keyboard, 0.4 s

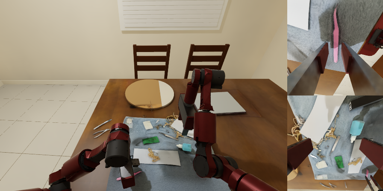R 193 550 456, -1 100 1, -3 1 -100, 92. L -76 625 259, 0 100 0, 25 0 -97, 24. Base. Camera 662, -1 61 79, 100 1 0

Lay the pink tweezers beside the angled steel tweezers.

L> f14 w1 x1
